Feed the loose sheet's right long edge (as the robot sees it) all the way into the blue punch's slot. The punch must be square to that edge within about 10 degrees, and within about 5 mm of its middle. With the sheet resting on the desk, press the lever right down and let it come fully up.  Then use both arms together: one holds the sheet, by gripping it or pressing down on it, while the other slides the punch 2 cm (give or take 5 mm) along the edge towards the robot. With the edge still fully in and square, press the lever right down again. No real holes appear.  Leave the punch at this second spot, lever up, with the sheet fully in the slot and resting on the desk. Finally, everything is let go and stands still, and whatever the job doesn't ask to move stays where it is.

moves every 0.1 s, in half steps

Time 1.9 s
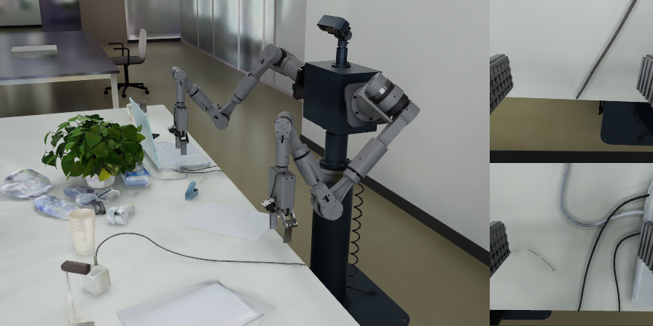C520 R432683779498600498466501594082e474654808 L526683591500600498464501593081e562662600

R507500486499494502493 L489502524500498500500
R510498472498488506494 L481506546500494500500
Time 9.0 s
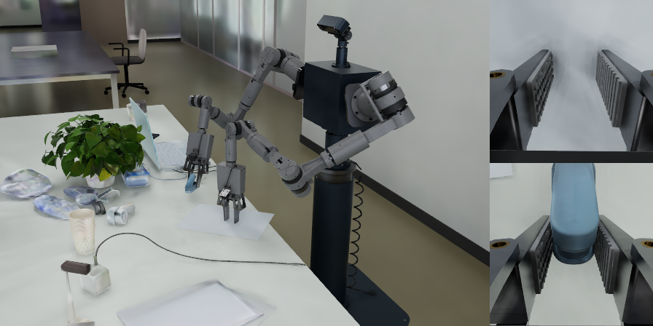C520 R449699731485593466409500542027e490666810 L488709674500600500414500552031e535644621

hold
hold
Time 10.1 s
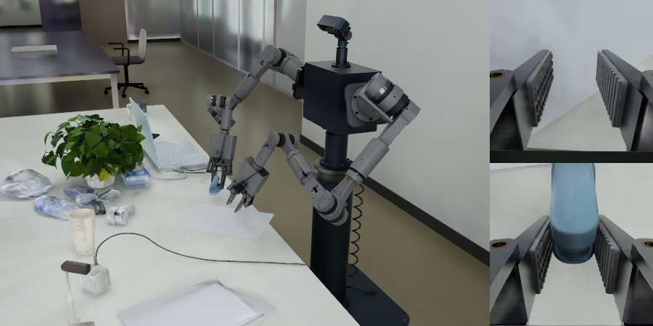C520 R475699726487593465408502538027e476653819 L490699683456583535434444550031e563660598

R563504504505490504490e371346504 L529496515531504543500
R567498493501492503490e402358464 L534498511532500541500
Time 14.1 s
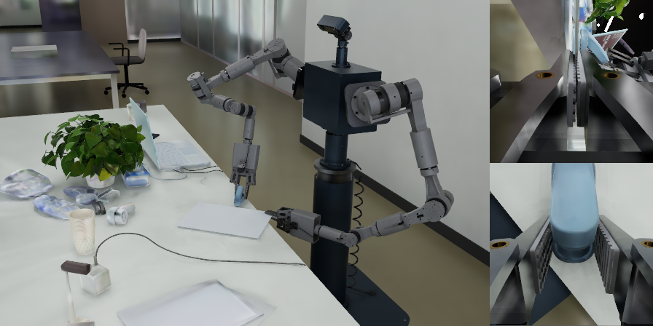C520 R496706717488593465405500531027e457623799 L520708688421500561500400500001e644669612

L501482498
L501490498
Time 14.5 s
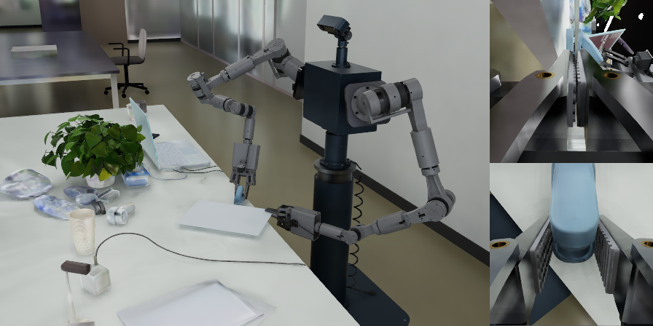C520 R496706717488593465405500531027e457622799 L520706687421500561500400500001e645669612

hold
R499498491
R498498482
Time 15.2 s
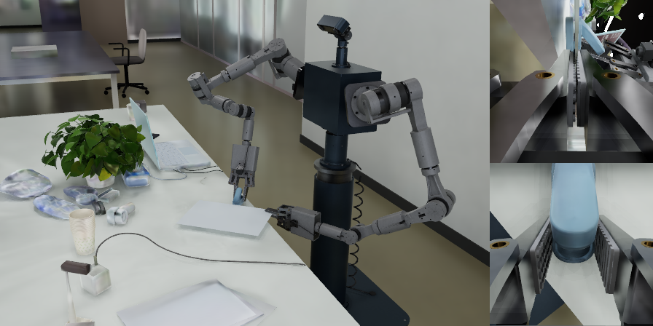C520 R495706711488593466405500532027e457622795 L521706687421500561500400500001e645669612

R494500481e498482482
R494498483
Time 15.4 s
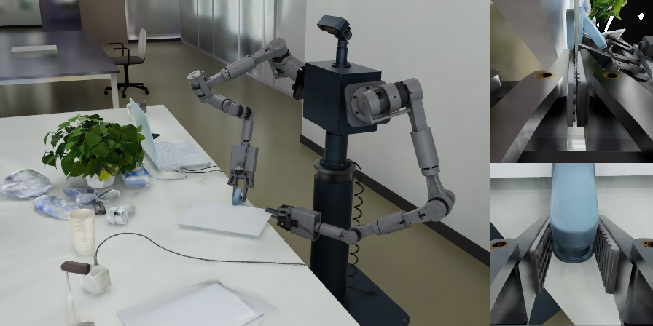C520 R494705709488593465405500532027e457620793 L521706687421500561500400500001e645669612

R497498490
hold
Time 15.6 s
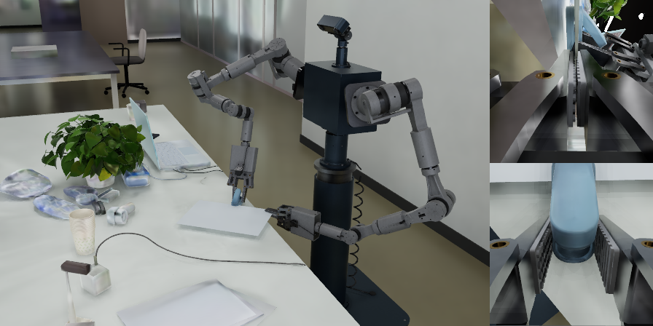C520 R494705709488593466405500532027e457620793 L521706687421500561500400500001e645669612

hold
hold
R500500496
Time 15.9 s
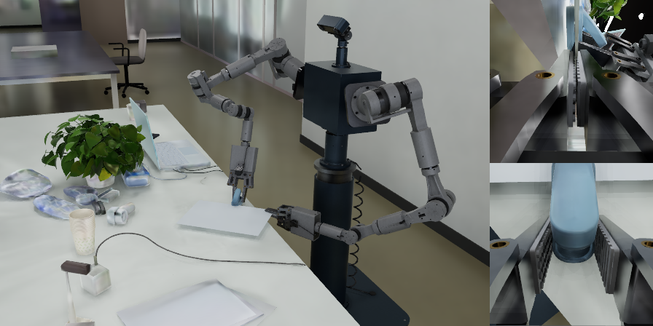C520 R494706709488593466405500532027e457620793 L521706687421500561500400500001e645669612

R497500490
R496500488
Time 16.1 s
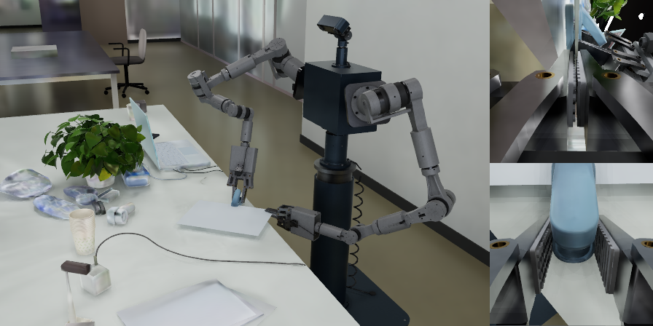C520 R494706708488593466405500532027e457620792 L521706687421500561500400500001e645669612

R495500485
R496500488
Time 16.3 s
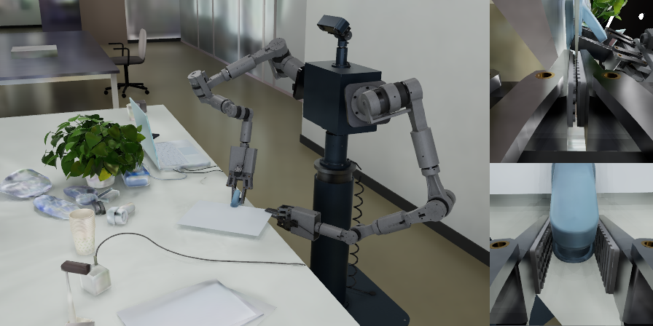C520 R493706706488593466405500532027e457620791 L521706687421500561500400500001e645669612

R497500490
R498500495
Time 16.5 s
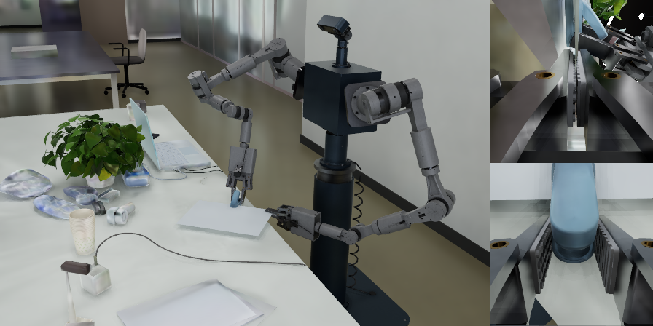C520 R493706706488593466405500532027e458620791 L521706687421500561500400500001e645669612

Re498490495
hold
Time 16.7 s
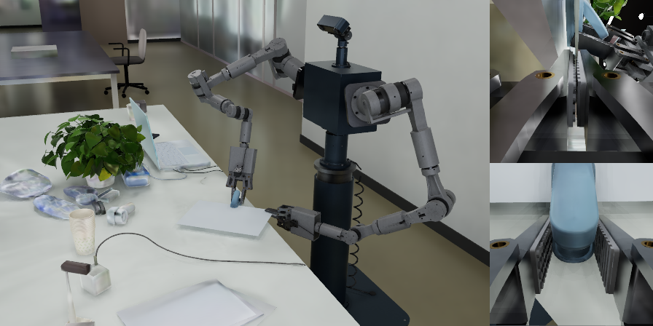C520 R493706705488593466405500531027e457619790 L521706687421500561500400500001e645669612

hold
hold
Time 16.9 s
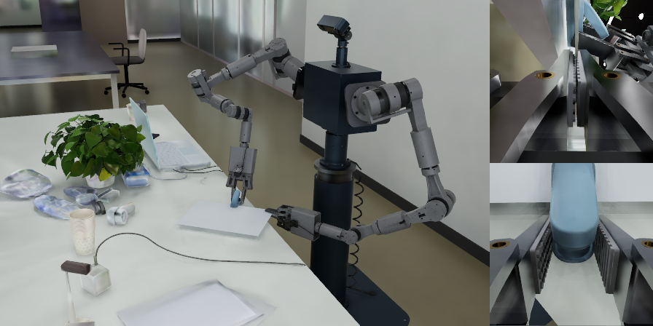C520 R493705705488593465405500531027e457619790 L520706687421500561500400500001e645669612

hold
R502500501500500500516 L502500501500500500529
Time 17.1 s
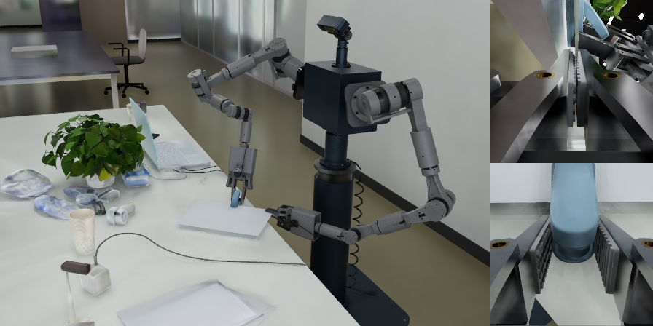C520 R493705705488593465405500531027e457619790 L521706687421500561500400500002e645669612

R502500501500500500516 L502500501500500500529
R500500500500500500514 L502504501505500498525
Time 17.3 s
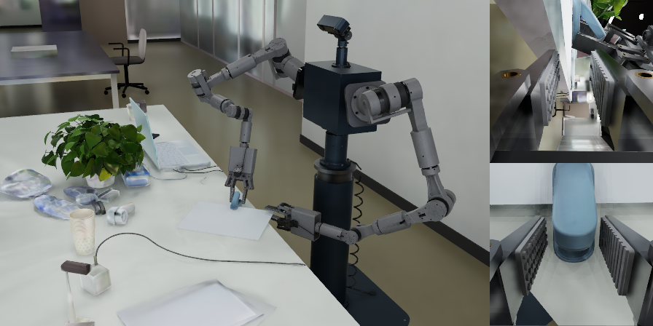C520 R493705705488593465405500531039e457619790 L521706687421499561500400499025e645669612

R500500500500500500505 L504510501510502497507
L503506503507502498500
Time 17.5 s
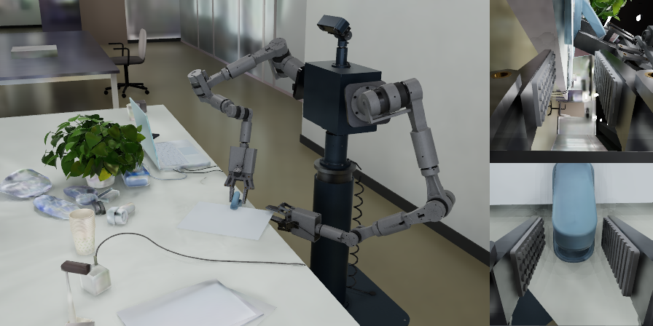C520 R493705705488593465405500531041e457619790 L521707688421498561499400496028e644669612

hold
hold
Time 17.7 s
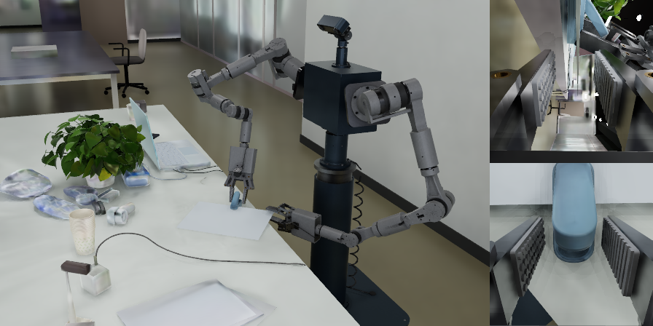C520 R493705705488593465405500531041e457618790 L521707688421499562498400496028e644669611

hold
R500480500517500494500
R501460503536500488500
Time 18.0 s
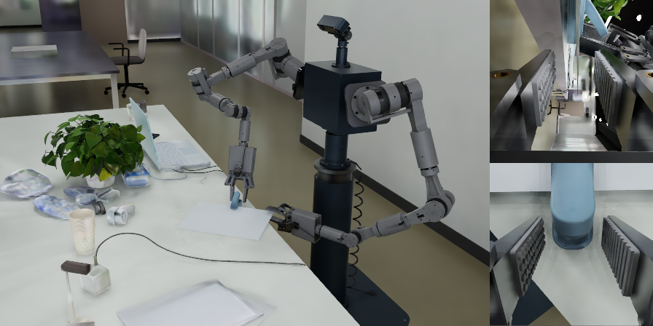C520 R493703707492597475405500531041e458615785 L521707688421499562498400496028e644669611

R498446493545500487500
R500444496550500484500
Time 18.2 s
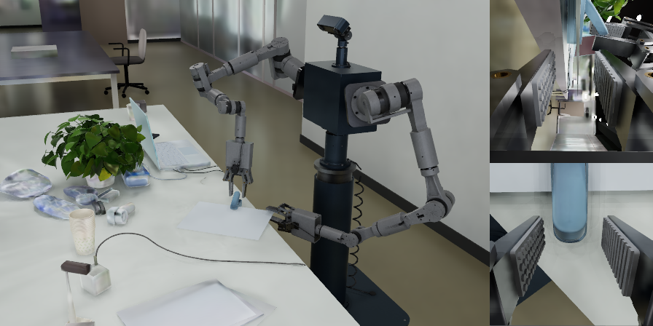C520 R493698707497600494405499531041e460610776 L521707688421499562498400496028e644669611

R503454492527500491460
R503468492505500498460
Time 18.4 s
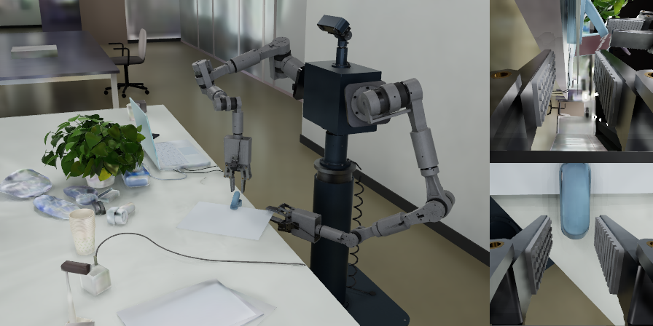C520 R494693705500600500405500531020e462606770 L521707688421499562498400496028e644669611

R500488500500500500470
R499498497500500500490e502510501
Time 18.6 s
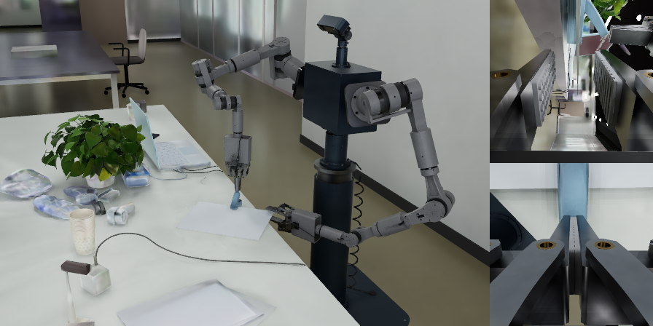C520 R493692706500600501405499531000e462606770 L521707688421499562498400496028e644669611

R499510497
R501520498
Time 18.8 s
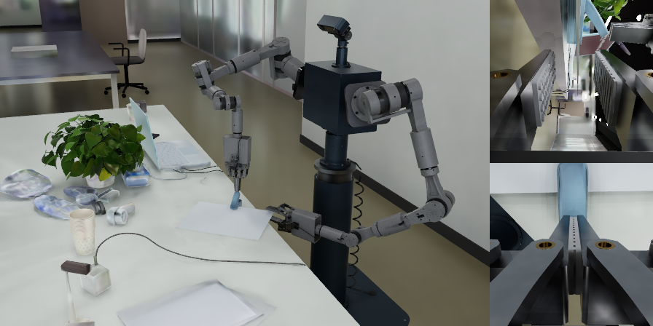C520 R493693705500600501405500531000e462607771 L521707688421499562498400496028e644669611

R505524510
R506524517
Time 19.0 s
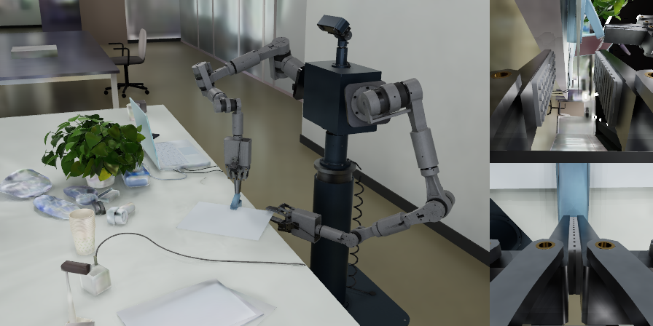C520 R494696706500600501405500531000e462609771 L521707688421499562498400496028e644669611

R506526517
R505526515
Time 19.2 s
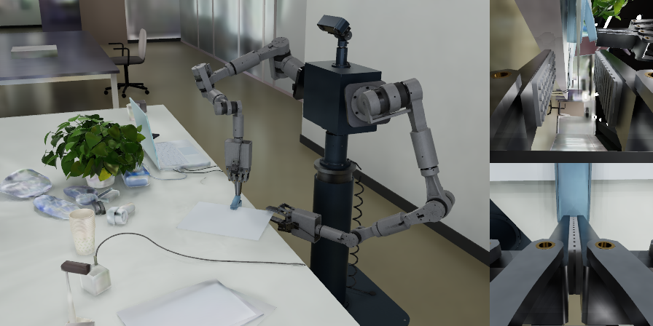C520 R494698708500600500405500531000e462611772 L521707688421499562498400496028e644669611

R504524512
R503522510
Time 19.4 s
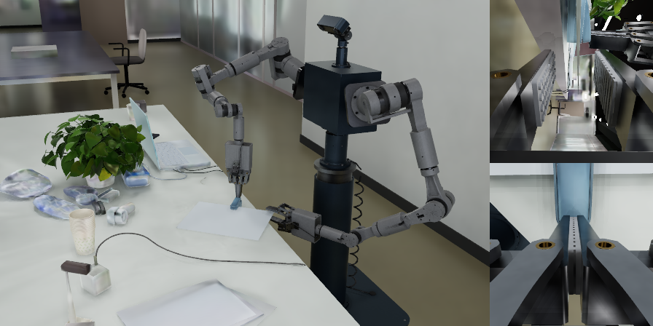C520 R494701709500600500405499531000e462612773 L521707688421499562498400496028e644669611

R502516505
R501510503
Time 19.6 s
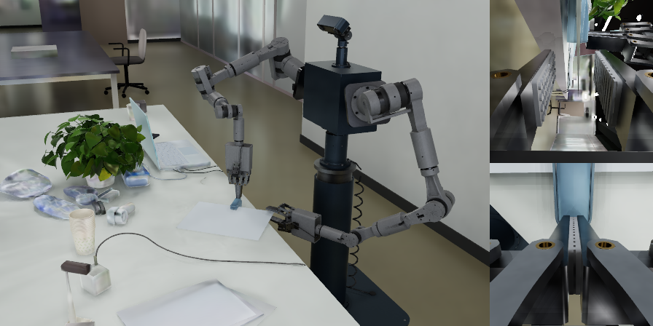C520 R495701709500600500405500531000e462612774 L521707688421499562498400496028e644669611

R499506502
R500502500
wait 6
R499492497
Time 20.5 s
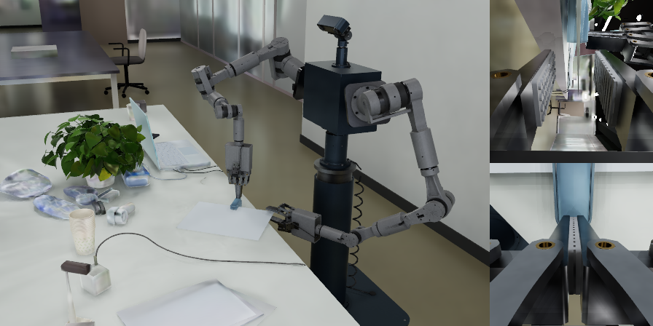C520 R495701709500600500405500531000e462612773 L521707688421499562498400496028e644669611

R497482490
R497478486
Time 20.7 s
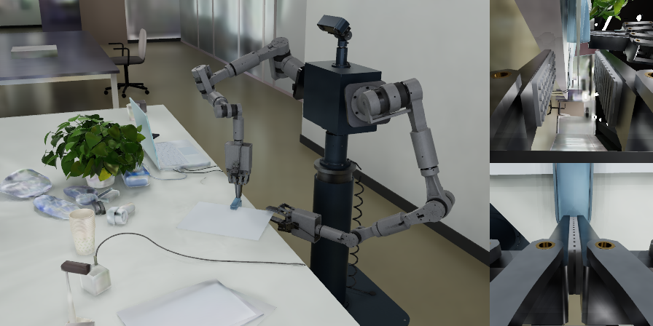C520 R494700709500600501405500531000e462612773 L521707688421499562498400496028e644669611

R494472481
R492470480
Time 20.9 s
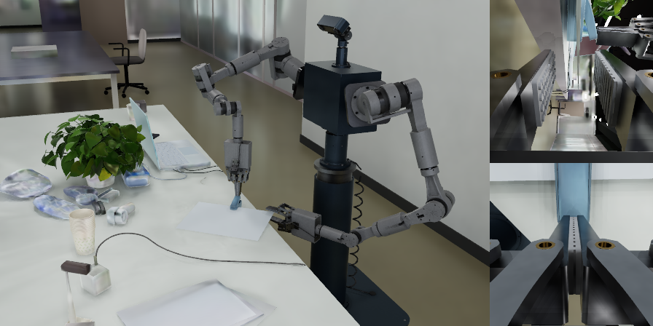C520 R494697706500600501405500531000e463610771 L521707688421499562498400496028e644669611

R493470478
R497476486500500500540
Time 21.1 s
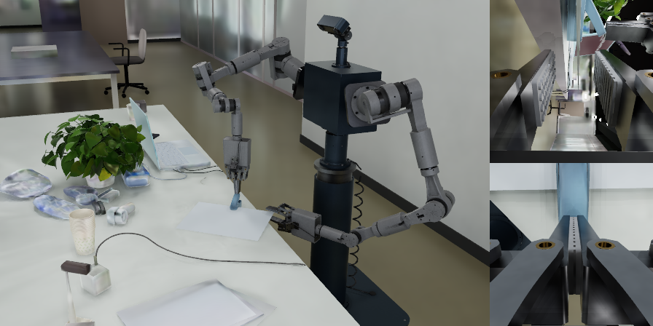C520 R493694704500600501405500531002e463608770 L521707688421499562498400496028e644669611

R500484496499500502540
R499492502499500502540
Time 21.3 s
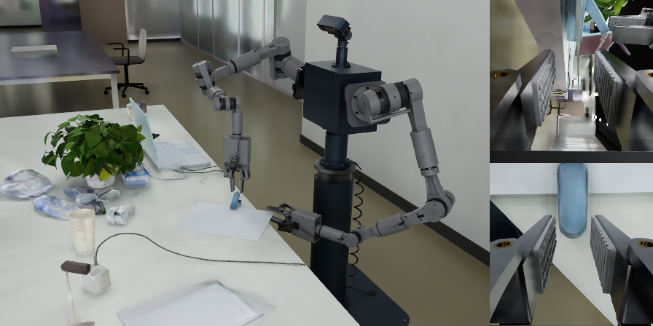C520 R493693704499600500405499531032e463607770 L521707688421499562498400496028e644669611

R499496508500500500523
R499520508481500506509
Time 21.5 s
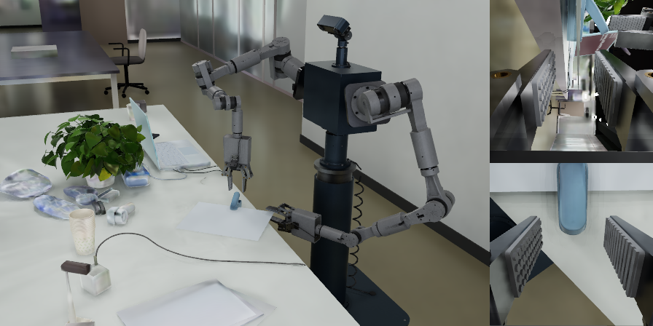C520 R493693704498600497405499531045e462608772 L521707688421499562498400496028e644669611

R500544506459500513500
R500558511457498514500e476568600
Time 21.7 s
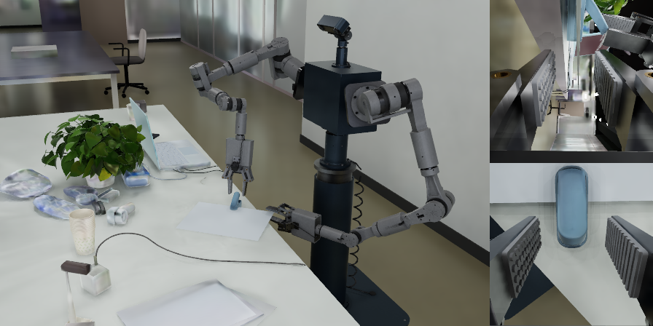C520 R493698704493598481405499531046e459612781 L521707688421499562498400496028e644669611

R502560507457500514500e490578597
R504550508474500507500
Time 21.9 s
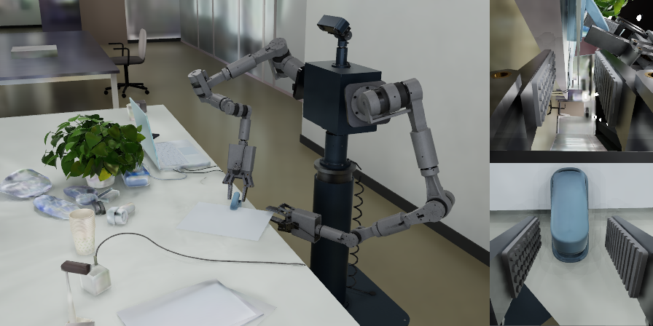C520 R493704705488594467405499532046e458619789 L521707688421499562498400496028e644669611

R505536510493498502500
R504518500497500501496
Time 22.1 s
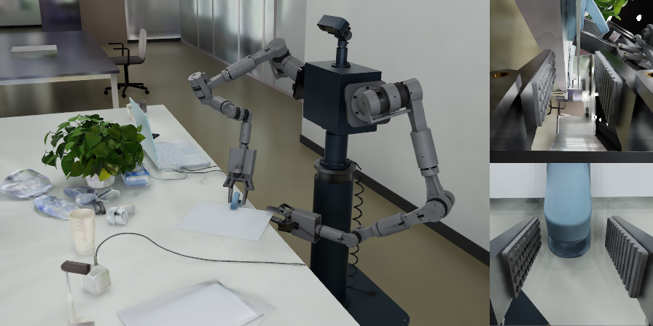C520 R492707705488593465405499532046e458622791 L521707688421499562498400496028e644669611

R509508499
R509502499
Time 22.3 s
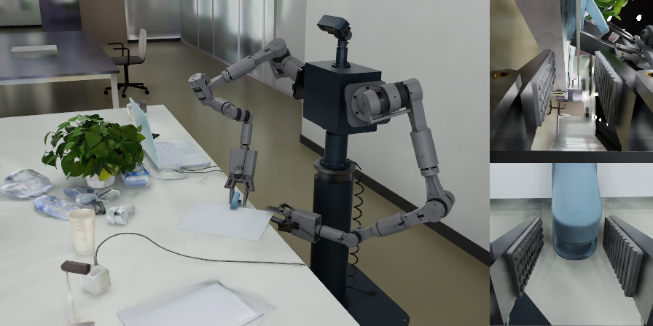C520 R493707704488593465405499532042e459623791 L521707688421499562498400496028e644669611

hold
hold
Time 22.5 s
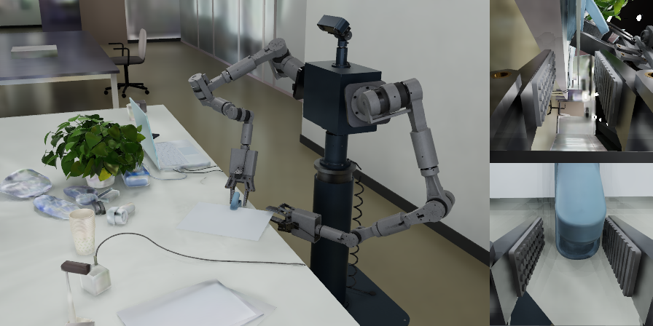C520 R494707704488593465405500531042e459623791 L521707688421499562498400496028e644669611

hold
hold
R497500501500500500475 L501500498500500500472
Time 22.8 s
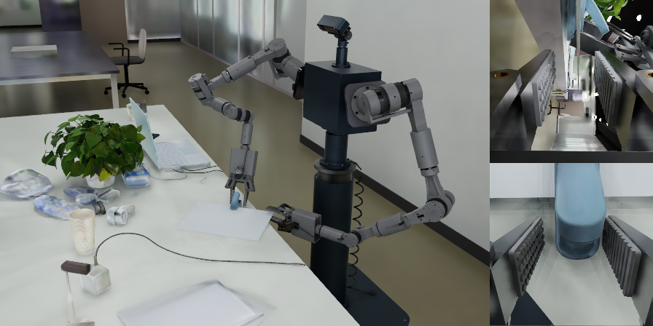C520 R494707704488593465405500531038e459623791 L521707688421499562498400496023e644669611

R493500502500500500475 L498500499500500500472
R496500500500500500483 L500500500500500500482
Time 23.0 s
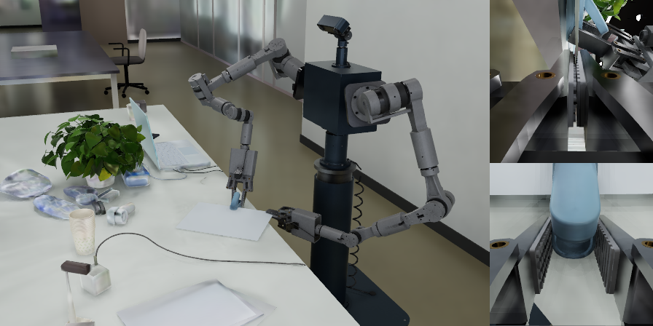C520 R493707705488593465405499532027e459623791 L521707688421498562499400496000e644669611

R500500500500500500490
R500498500500500500490
R500496500500500500490
R505496498
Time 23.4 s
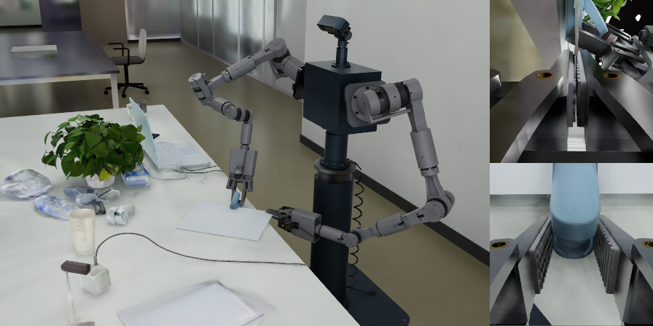C520 R493707705488593465405499532027e459623791 L521707688421498562499400495001e644669611

R510498495
R515500495
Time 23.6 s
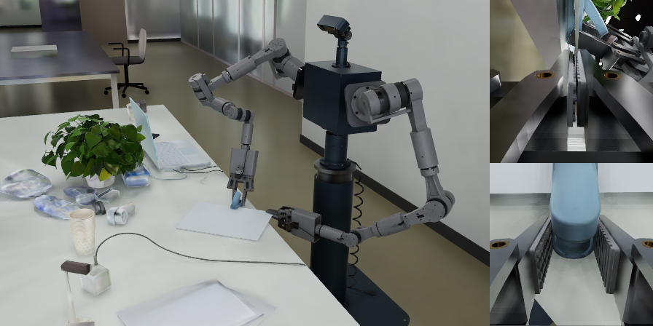C520 R494707704488593465405500532027e459623790 L521707688421498562499400495001e644669611

R517500494
R515500495e502492484
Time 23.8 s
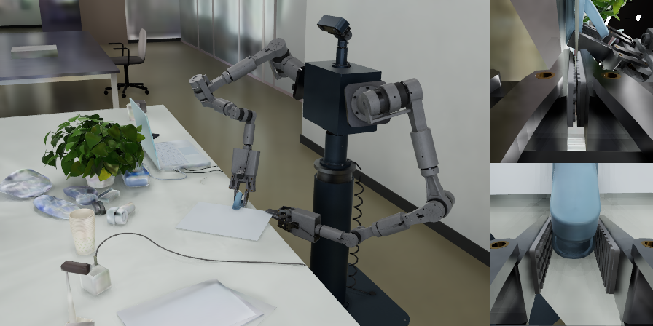C520 R496707704488593465405500532027e460623789 L521707688421498562499400495001e644669611

R513500494e501490485
R508498496
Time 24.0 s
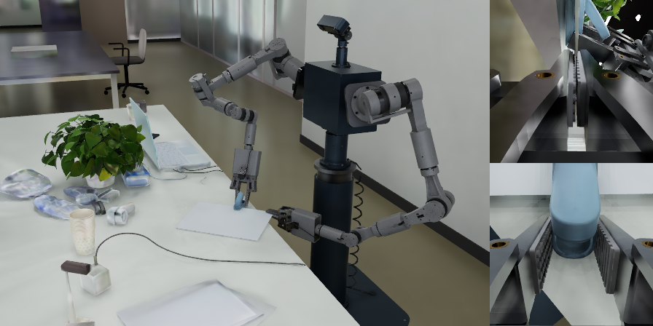C520 R497707703488593465405499532027e460622787 L521707688421498562499400495001e644669611

R507498498
R504500500
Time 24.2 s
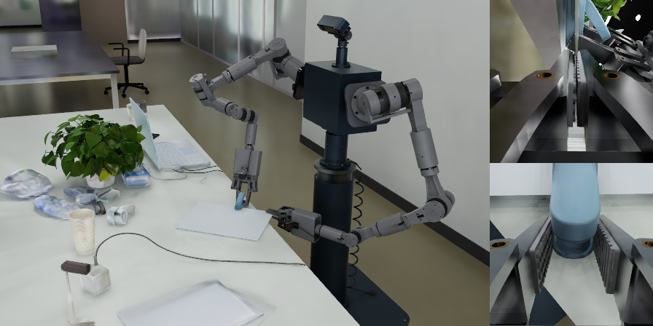C520 R498707703488593465405500532027e460622787 L521707688421498562499400495001e644669611

hold
hold
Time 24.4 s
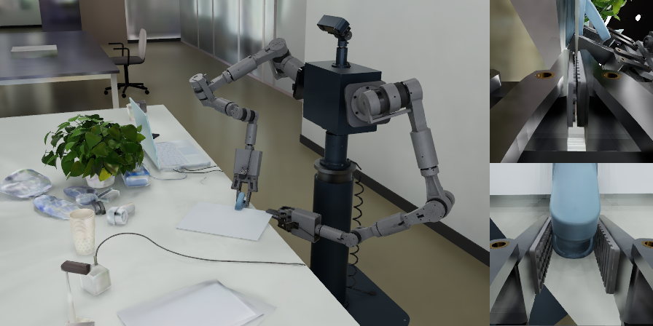C520 R498707703488593465405500532027e460622787 L521707688421498562499400495001e644669611

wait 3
R500500496
R500500494
R500500496
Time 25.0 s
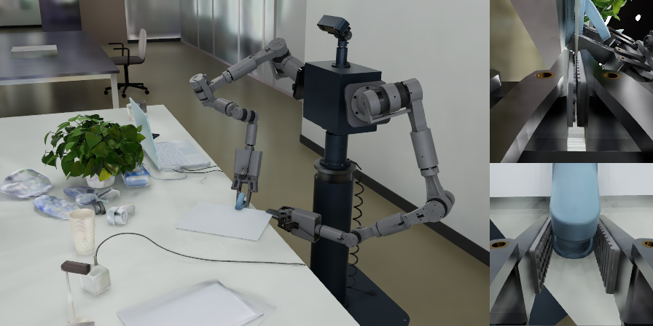C520 R498707703488593465405500532027e460622786 L521707688421498562499400495001e644669611

hold
hold
hold
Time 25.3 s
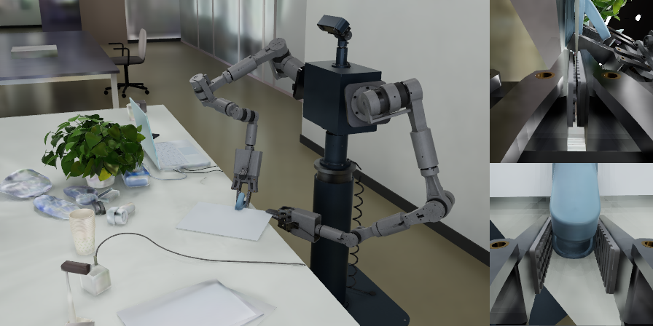C520 R498707703488593465405500532027e460622786 L521707688421498562499400495001e644669611

R500500500500500500516 L500500500500500500529
R500500500500500500516 L500500500500500500529
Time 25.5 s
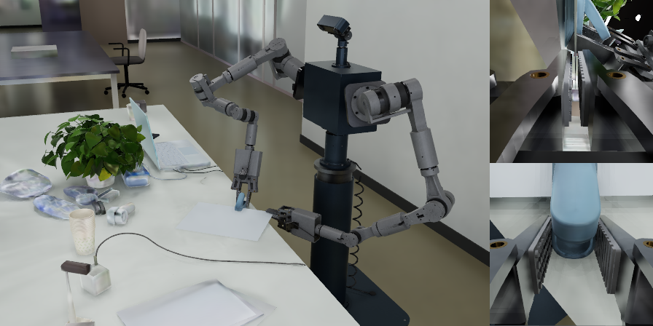C520 R498707703488593465405500532033e460622786 L521707688421498562499400495013e644669611

R500500500500500500514 L500500500500500500525
R500500500500500500505 L500502500500500500507
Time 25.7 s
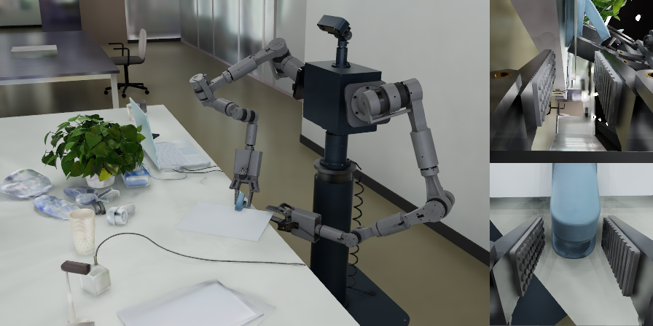C520 R498707703488593465405500532041e460622786 L521707688421498562499400495028e644669611

hold
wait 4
R501480503519500494500
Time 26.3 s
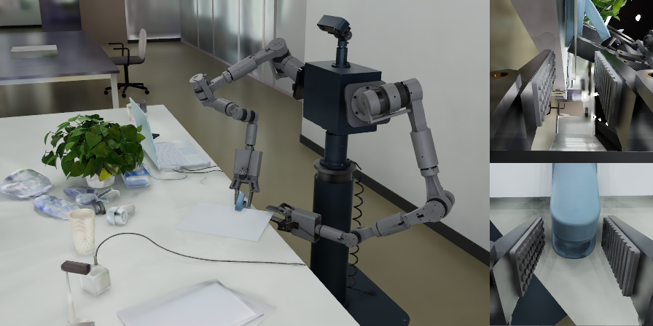C520 R498707704489594469405499532041e460621785 L521707688421498562499400495028e644669611

R501460503539500487500
R498436493544500484500 L507500494
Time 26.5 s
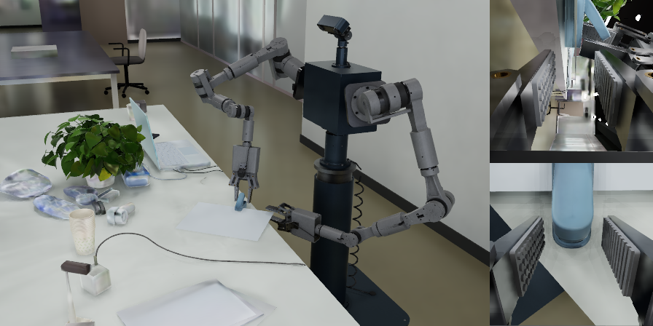C520 R498702704494599484405499531041e462615777 L521707688421498562499400495028e644669611

R498426493549500484500 L515500488
R500442489527500491460 L524500481
